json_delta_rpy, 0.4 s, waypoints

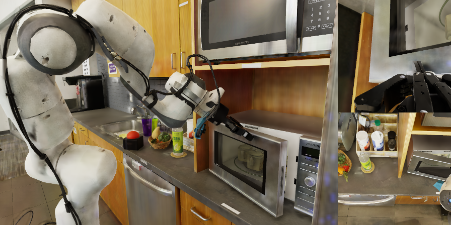R 495 -296 267, 41 -69 -60, 86 51 0, 0. Camera -231 -559 504, 74 65 -19, 65 -76 -4

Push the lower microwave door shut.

{"arm": {"position": {"x": 49.7, "y": -20.1, "z": -6.0}, "rotation": {"roll": -1.5, "pitch": -0.6, "yaw": 1.0}}}
